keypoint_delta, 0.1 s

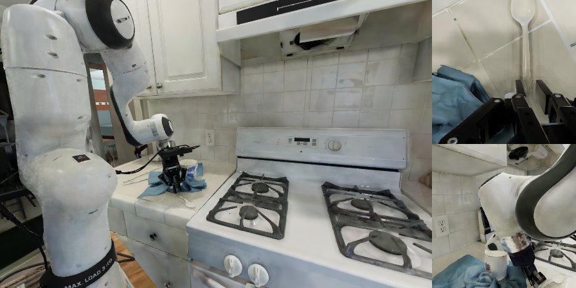R -188 368 716, 23 93 -30, -79 0 -61, 16. Camera 396, -1 22 97, 100 4 0

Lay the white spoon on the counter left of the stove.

R505482502516497504488497485
